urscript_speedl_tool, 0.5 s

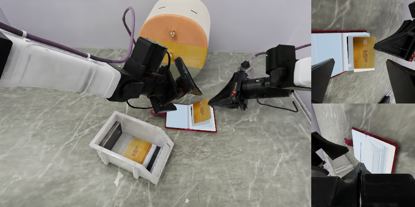R 187 438 402, -74 55 40, 57 82 -8, 0. L 97 419 392, 67 56 49, 66 -75 -5, 91. Camera 501, 2 75 66, 100 -3 0

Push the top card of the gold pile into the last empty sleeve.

speedl(in_tool([-0.001, 0.001, 0.016, 0.00, 0.00, 0.00]), a=5) # right
rq_move(255) # right
speedl(in_tool([0.000, -0.024, 0.014, 0.03, 0.00, -0.02]), a=5) # left
rq_move(1) # left
